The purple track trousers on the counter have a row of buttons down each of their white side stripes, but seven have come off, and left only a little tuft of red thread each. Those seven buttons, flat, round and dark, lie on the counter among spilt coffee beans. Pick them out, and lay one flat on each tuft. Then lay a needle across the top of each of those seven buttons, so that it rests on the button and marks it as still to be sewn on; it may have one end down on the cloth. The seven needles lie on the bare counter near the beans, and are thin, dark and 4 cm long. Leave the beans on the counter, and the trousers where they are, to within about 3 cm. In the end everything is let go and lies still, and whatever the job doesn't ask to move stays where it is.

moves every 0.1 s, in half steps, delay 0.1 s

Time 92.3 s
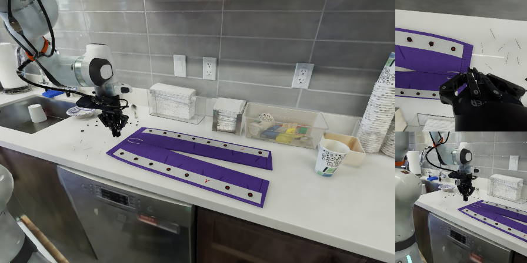C530 R426610431501600496405503532013e408480336

R573476465509498503490
R573476465509496503490
R574476467511496502490
R575478468511498502490
R575478468510498501490
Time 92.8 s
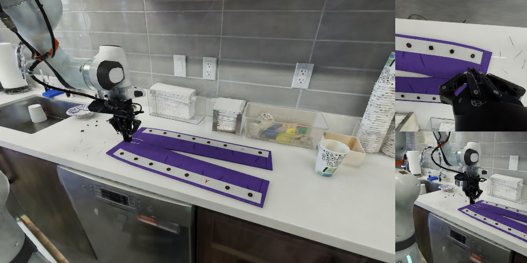C530 R440610421500600495406502533013e409478330

R575478468510498501490
R578478469510498501490
R578478469510496501490
R580478470510496501490
R580478470510498501490
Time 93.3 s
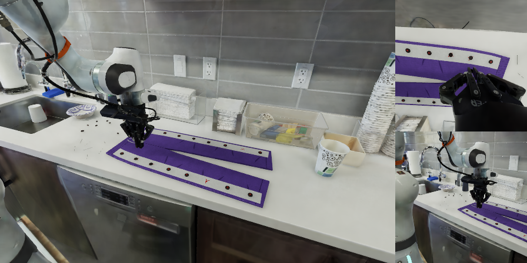C530 R455611410500600495406502535013e411477326

R581478471510498501490
R581478471510498501490
R583478473512498500490
R584480472512498500490
R584480472511498498490
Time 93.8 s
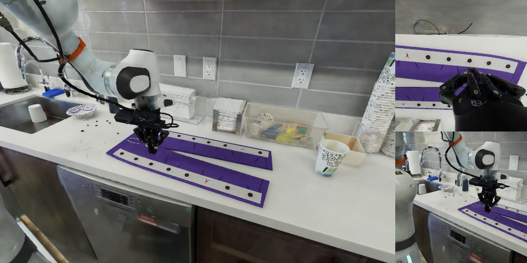C530 R469611400499600496407501537013e413477324

R586480471511496498490
R586480471509496499490
R589480471509496499490
R591480472509498499490
R594480475508498497490
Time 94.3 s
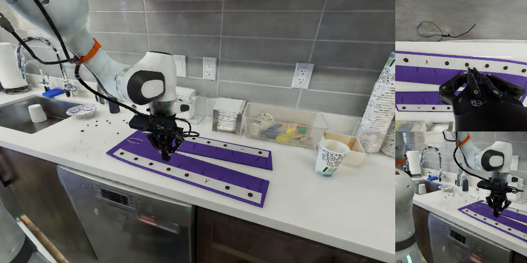C530 R482611389499600496408500538013e416477322

R597482478508498497490
R600484478508498497490
R601492480508498497490
R601498480506498498490
R597506485506496498490
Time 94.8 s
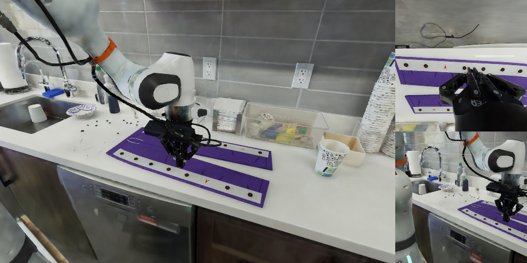C530 R495610379499600497409500540013e419477321

R593512490506496498490
R575508502506496498490
R571510507507496496490
R566510510507496496490
R560508511507496496490
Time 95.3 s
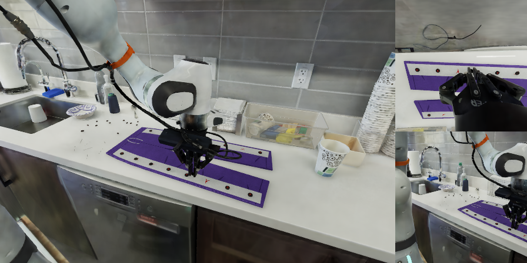C530 R504614373498600497409500541013e423479324

R558508512507496496490
R556506514507496496490
R553504516507496496490
R548500519507496496490
R545500518507498496490
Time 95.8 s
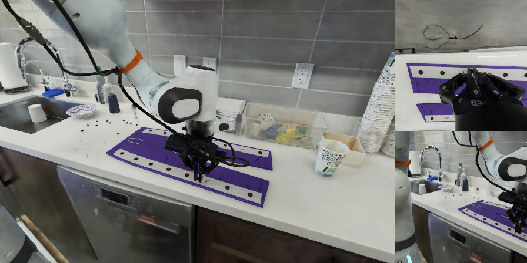C530 R508617371498600497409500542013e426480326

R545502518508498497490
R544500519508496497490
R542500521507496496490
R540498522507496496490
R537498524507496496490
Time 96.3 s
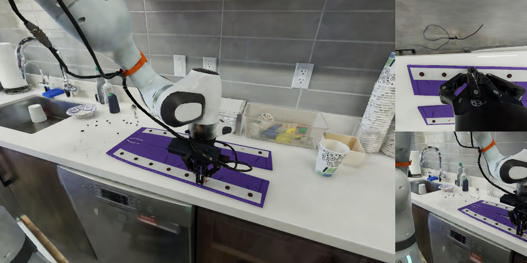C530 R509619370498600497410500543013e428481327

R537494524507496496490
R535492525507496496490
R535492525507496496490
R535490525507496496490
R535490525507496496490
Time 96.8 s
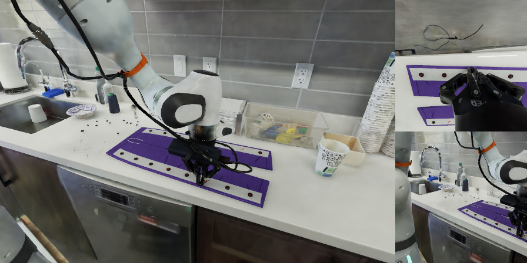C530 R510619371499600497409500542013e429482328

R530492521507496496490
R520496516
R509500511
R502502506
R497500502
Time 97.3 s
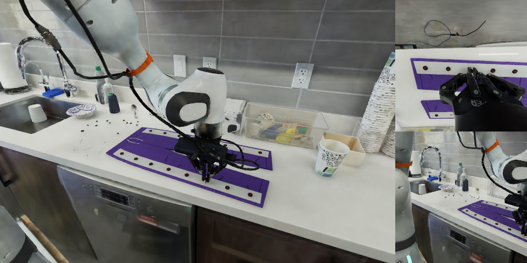C530 R514618373500600500409500541013e430482328

R496500500
R496498498
R496498498
R496498498
R496498498
R496498498
R496498498
R496498498
R499502498
R501504497
R501506497
R501508497
R500508500
R500506500
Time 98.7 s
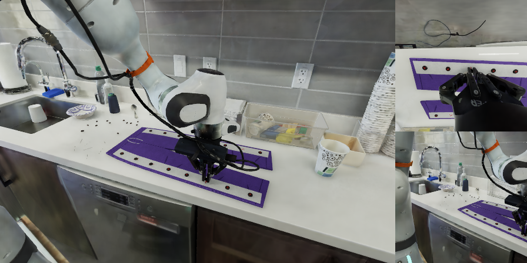C530 R514618373500600500409500541013e430482328

R500506500498500501516
R500506500498500501516
R500506500498500501516
R500506500500500500508
R501504502
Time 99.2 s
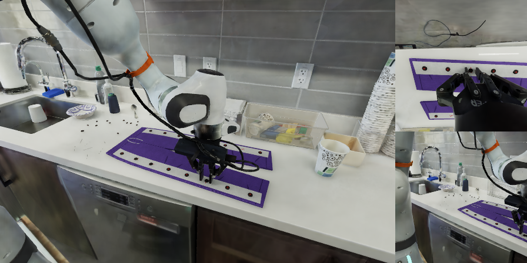C530 R514619373500600500409500541029e430482329

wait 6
R502486499
R500474500
R495456503500498500500
R487442506498496501500
R468438513498494501500
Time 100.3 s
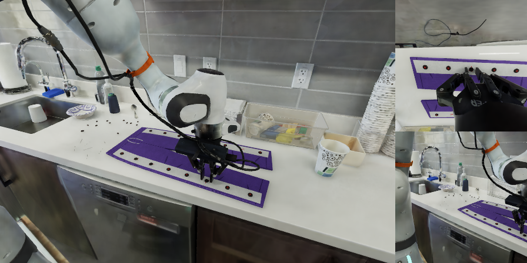C530 R515617374501600501409501541029e429482328

R454440518497494502500
R435450525497494502500
R420460528495494503500
R406472532494496502500
R399478532494498502500
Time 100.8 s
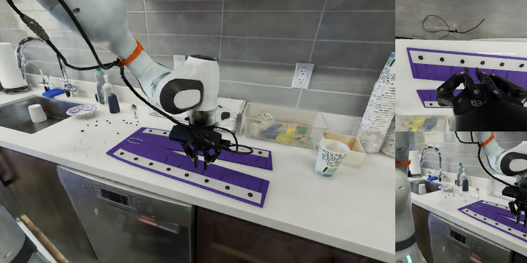C530 R507610382500600503407499536029e424480325

R397482533494500502500
R398482530493500500500
R401482531493502500500
R402484530494502499500
R404484531
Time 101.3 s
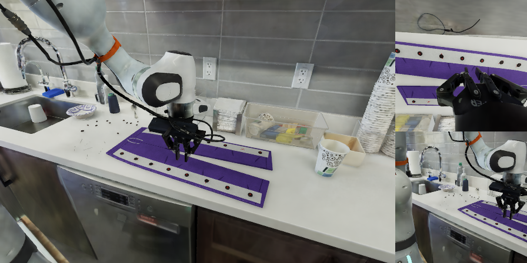C530 R490610392499600502406498534029e419478324

R405486530494500499500
R408486531
R410488530
R411488531495500496500
R411488531495500496500
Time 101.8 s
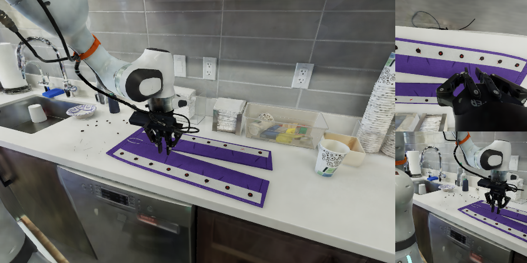C530 R474609402498600502405498532029e414477324

R412488533495500496500
R414490532497500495500
R415490531497500495500
R416492533497502495500
R417492534497502495500
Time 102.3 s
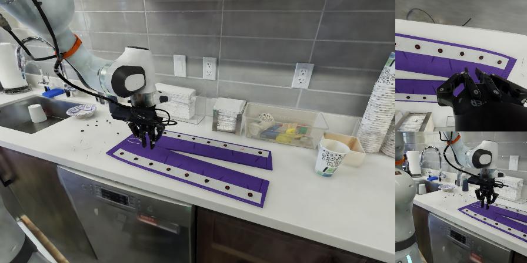C530 R456609412498600501404497529029e411477325

R418492536497502495500
R420492538497500495500
R420492542497500495500
R424492544497500495500
R423494547497502495500
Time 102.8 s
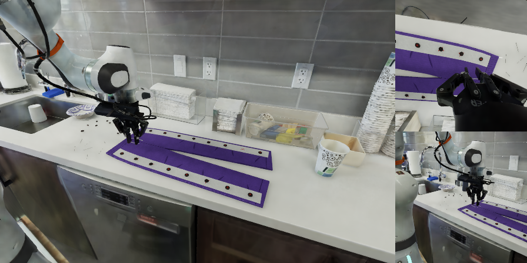C530 R440609420498600501404497527029e408477327

R424496549497502495500
R425500551497502495500
R427500552495500496500
R427502552495500496500
R427502552494500494500
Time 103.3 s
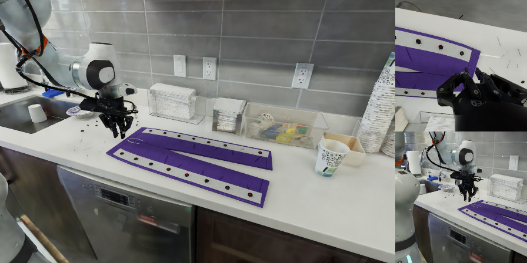C530 R425608429498600502403497525029e407478330

R427502552494502494500
R424500552494502494500
R425500551494502494500
R427500549492500495500
R427500549492500495500
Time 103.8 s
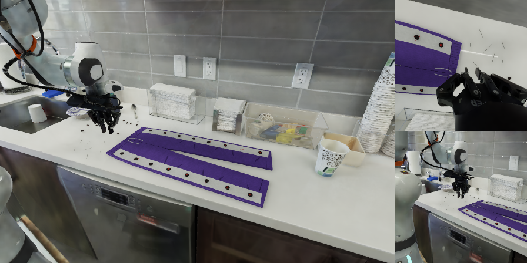C530 R410608439498600503403497523029e406480337

R427500549492500495500
R428500551492502495500
R427500552491502494500
R428502551493502493500
R427502552493500493500
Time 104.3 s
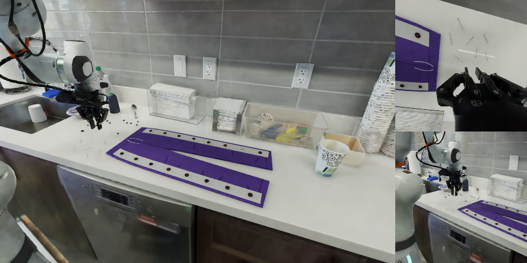C530 R394608449497600503402496521029e405483344

R427504552493500493500
R429506553493502493500
R432510553493502493500
R435516551493500493500
R444524546495500492500
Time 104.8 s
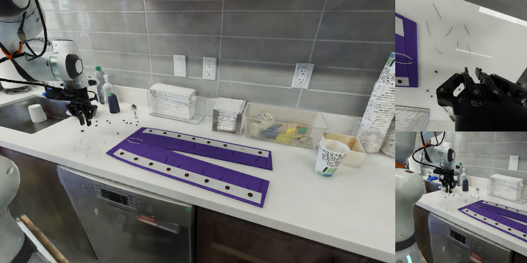C530 R379609458496600502402496518029e403488353

R451528541495500492500
R462530534495500492500
R471530528495500492500
R485526521495500492500
R493524514493500490500
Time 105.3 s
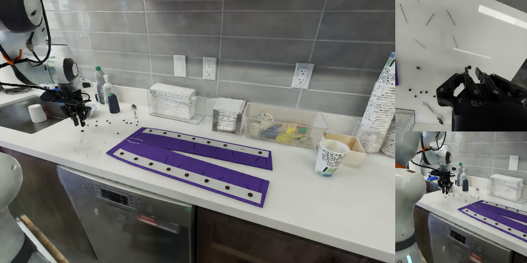C530 R369615464496600502401495515029e401494360

R501520509495502489500
R505516504495504489500
R508512502496504491500
R512510500496504491500
R512510500496504491500
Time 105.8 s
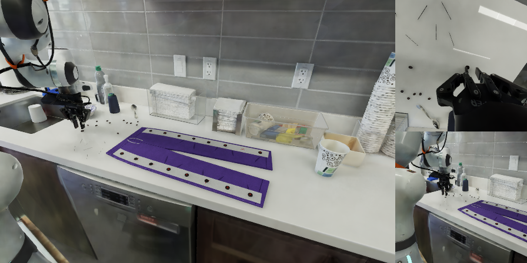C530 R368618465496600501401496514029e401496363

R512510500496504491500
R512510500498504489500
R512510500498504489500
R513510501498504489500
R513510501499504491500
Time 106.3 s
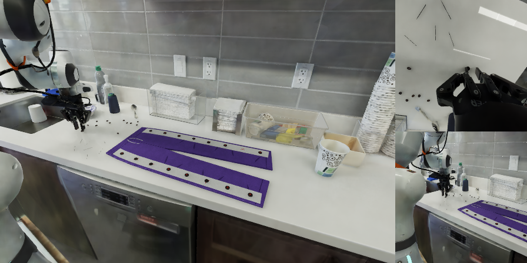C530 R368619465496600500401496514029e401497364

R511510502499504491500
R511510502499504491500
R513510501501504490500
R513508499501504490500
R512508497501504490500
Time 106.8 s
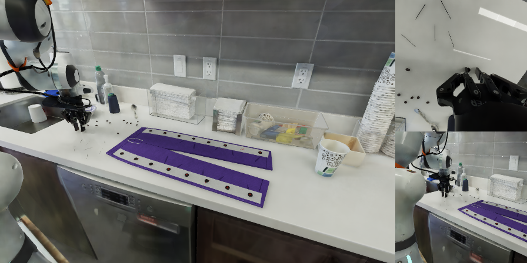C530 R368621465496600499401496514029e400497364

R513508494501504490500
R513508494501504490500
R513508494501504490500
R513508494501504490500
R513508494501504490500
R513508494500504493500
R511506495500502496500
R510506493
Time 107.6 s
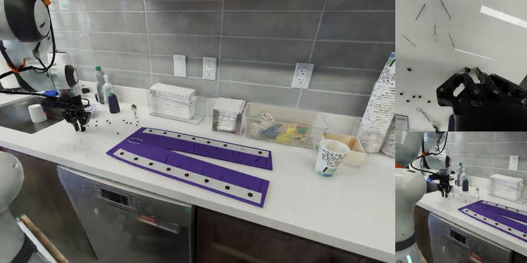C530 R368621465499600500401499515029e400498365

R510506493
R510506493
R510506493
R510506493
R510506493
R510506493
R510506493
R510506493
R507506493
R507506493
R507506493
R507498493
R506492494
R507484496
R508474497
R508474497
R505474497
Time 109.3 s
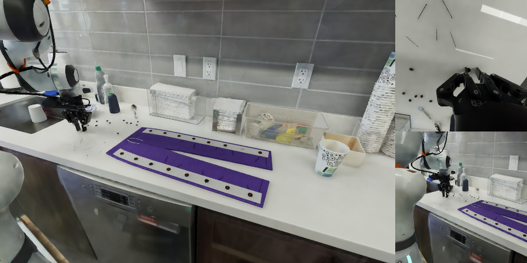C530 R370621465500600500401500516029e400497364

R501478497
R500480496
R498484497
R498488494
R498492494
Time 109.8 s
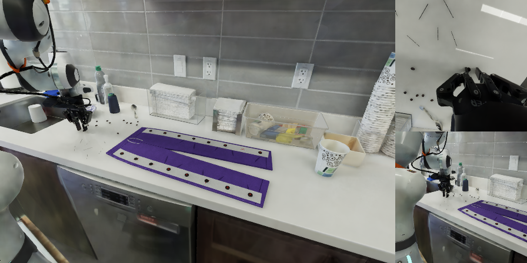C530 R370620465500600500401500516029e400497364

R497494495
R498496497
R497496499
R498498501
R497498502
R497498502
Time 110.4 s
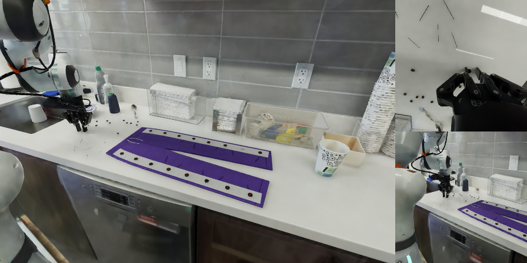C530 R370621464500600500401500516029e400497364

R497500502
R497500502
R496502500
R496502500
R496502500
R496502500
R496502500
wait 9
R496502500500500500471
R496502500500500500471
R498502501500500500473
R503502501500500500484
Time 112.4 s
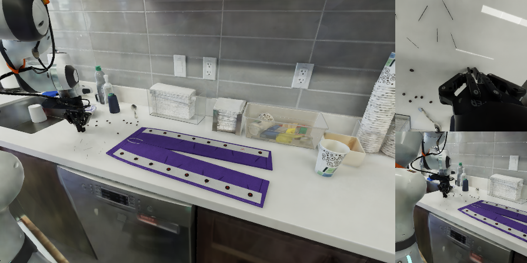C530 R369621464500600500401500515013e400497364

R506502501500500500487
R506502501500500500487
R506502501500500500487
R506502501
R506502501
R506502501
R506502501
R506486501
R506470501
R512450500
R515430497500502500490
R525420491
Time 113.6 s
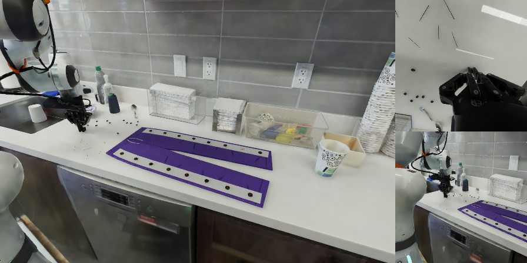C530 R371620465500600500401500517013e400496363

R535418484498502501490
R549428476
R559442469497502502490
R569454463
R574462459498504504490
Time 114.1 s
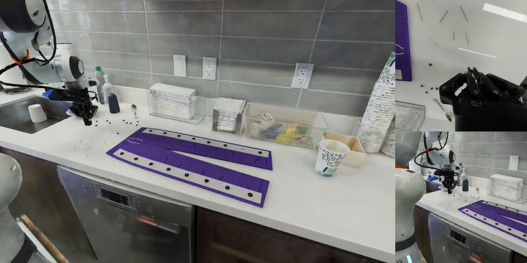C530 R382612464502600501402502518013e403492359

R578466459498504504490
R579468461
R579470463
R575470466500502504490
R575472468502502506490
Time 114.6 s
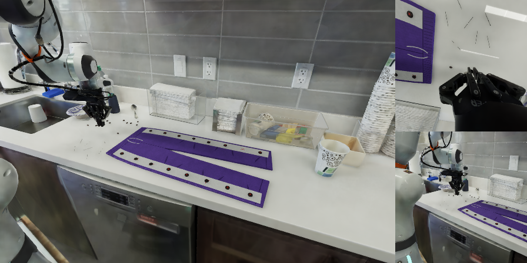C530 R402611458502600498402503521013e408489354

R574472471503504505490
R575474473503502505490
R575474476505502504490
R575474476505502504490
R573474477505502504490
